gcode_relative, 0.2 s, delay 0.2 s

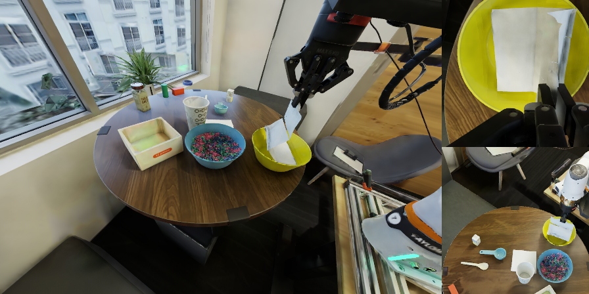R 451 70 201, 2 1 -100, 92 38 2, 9. Camera 456 440 324, 33 -67 -67, -85 -52 10

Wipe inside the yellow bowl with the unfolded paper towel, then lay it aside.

G91 G1 X0.1 Y-0.3 Z-0.3 A0.0 B0.0 C0.0 S0.0
